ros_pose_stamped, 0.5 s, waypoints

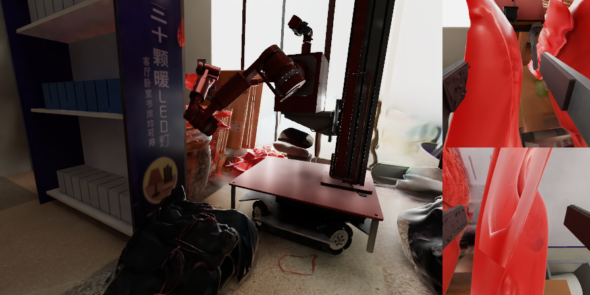R 644 -58 702, 35 94 0, 0 0 100, 94. L 543 23 719, 54 -83 -14, -7 12 -99, 56. Camera -194 1065 626, 49 -84 -22, -86 -51 1
right_pose: {position: {x: 0.6443, y: -0.0585, z: 0.7019}, orientation: {x: 0.127, y: 0.695, z: 0.696, w: 0.124}}
right_gripper: {position: 0.0938}
left_pose: {position: {x: 0.5425, y: 0.0232, z: 0.7186}, orientation: {x: -0.212, y: 0.724, z: -0.630, w: 0.185}}
left_gripper: {position: 0.0561}

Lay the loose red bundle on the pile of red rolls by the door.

right_pose: {position: {x: 0.6468, y: -0.0532, z: 0.7051}, orientation: {x: 0.127, y: 0.695, z: 0.697, w: 0.124}}
right_gripper: {position: 0.0877}
left_pose: {position: {x: 0.5425, y: 0.0233, z: 0.7185}, orientation: {x: -0.212, y: 0.724, z: -0.630, w: 0.185}}
left_gripper: {position: 0.0166}
